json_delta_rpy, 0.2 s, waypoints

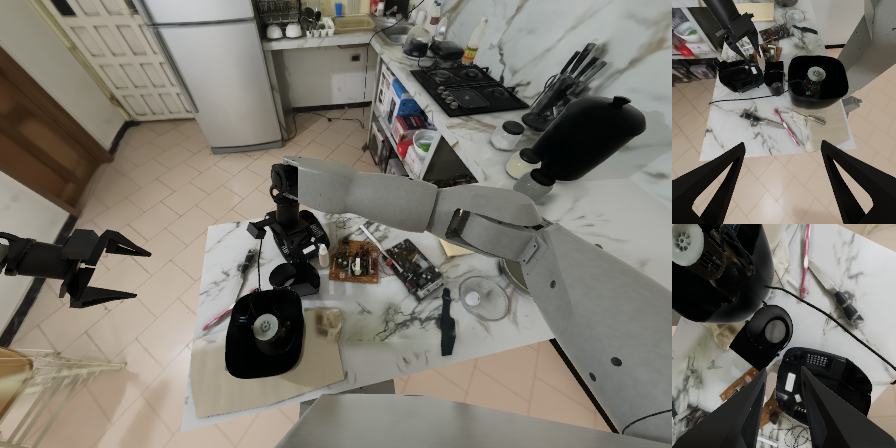R 474 207 165, -36 15 -92, 70 70 -16, 40. L 336 475 290, 9 -70 -71, -99 -14 0, 89. Base. Head 0 56. Camera 161 62 734, 56 1 -83, 1 -100 0

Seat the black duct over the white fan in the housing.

{"right": {"position": {"x": -12.2, "y": 26.9, "z": -17.3}, "rotation": {"roll": 0.0, "pitch": -1.0, "yaw": 1.1}}, "left": {"position": {"x": -0.1, "y": 0.0, "z": -0.3}}, "base": {"forward": 0.0, "left": 0.2, "turn_left": 0.1}}
